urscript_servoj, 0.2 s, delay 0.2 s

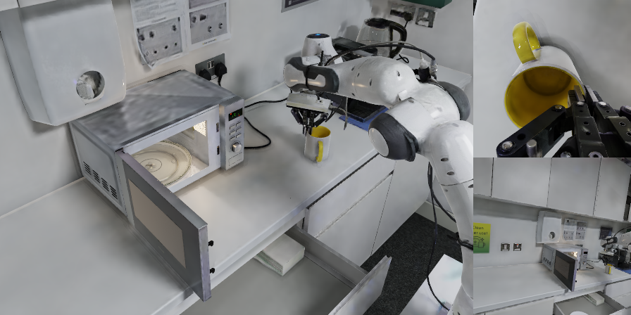R joints -3 41 -28 -72 19 109 37, 683 -276 84, -1 -1 -100, 93 37 -1, 6. Camera -11 796 879, 56 -58 -58, -72 -69 0
servoj([-0.0551, 0.7138, -0.4833, -1.2622, 0.3348, 1.8975, 0.6420])
rq_move(238)

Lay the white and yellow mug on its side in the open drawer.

servoj([-0.0545, 0.6961, -0.4865, -1.2436, 0.3301, 1.8647, 0.6461])
rq_move(255)
